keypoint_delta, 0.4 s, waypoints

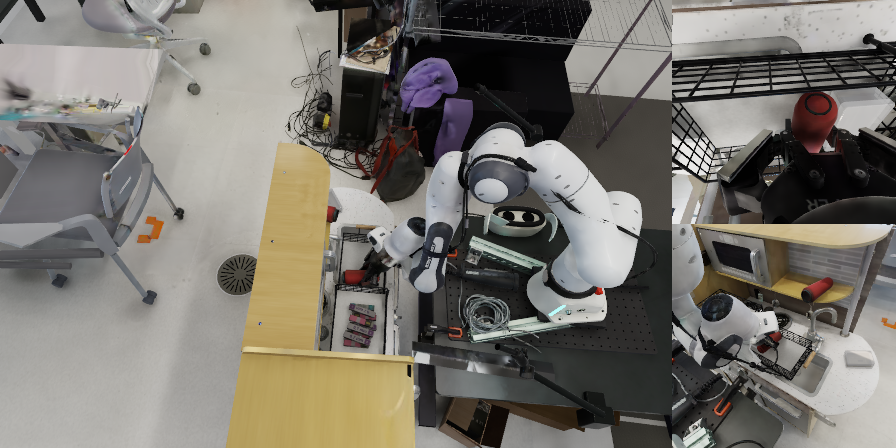R 86 1399 627, -43 90 -6, -9 -11 -99, 46. Camera 1469, 0 86 51, 100 0 0

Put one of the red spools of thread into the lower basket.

R500500500501501512499499487
